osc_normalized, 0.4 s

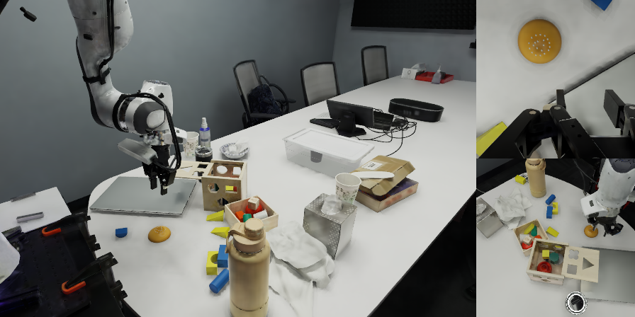R 448 151 134, -10 5 -99, -23 97 7, 46. Camera 126 -650 646, 57 69 -44, 77 -64 -1

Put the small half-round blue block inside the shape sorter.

[-0.319, 0.066, -0.138, -0.045, 0.032, -0.431, -0.05]
